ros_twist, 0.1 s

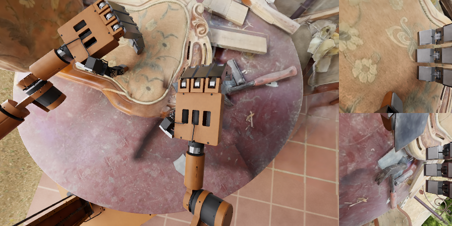R 597 140 85, 41 -3 -91, -91 -4 -41, 78, tips -132 -43 139, -182 -132 129, -158 -161 128, -133 -187 114. L 454 402 86, 9 -1 -100, 67 74 6, 60, tips -130 59 130, -154 125 129, -129 152 129, -104 177 117. Camera 433 63 565, 11 18 -98, 87 -50 1

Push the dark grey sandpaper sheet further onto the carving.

right_twist: {linear: {x: -0.003, y: 0.002, z: -0.010}, angular: {x: 0.00, y: 0.00, z: 0.00}}
right_gripper: {position: 0.078}
right_thumb: {thumb_x: 0.000, thumb_y: 0.000, thumb_z: 0.000}
right_index: {index_x: 0.000, index_y: 0.000, index_z: 0.000}
right_middle: {middle_x: 0.000, middle_y: 0.000, middle_z: 0.000}
right_ring: {ring_x: 0.000, ring_y: 0.000, ring_z: 0.000}
left_twist: {linear: {x: 0.000, y: 0.000, z: 0.000}, angular: {x: 0.00, y: 0.00, z: 0.00}}
left_gripper: {position: 0.060}
left_thumb: {thumb_x: 0.000, thumb_y: 0.000, thumb_z: 0.000}
left_index: {index_x: 0.000, index_y: 0.000, index_z: 0.000}
left_middle: {middle_x: 0.000, middle_y: 0.000, middle_z: 0.000}
left_ring: {ring_x: 0.000, ring_y: 0.000, ring_z: 0.000}
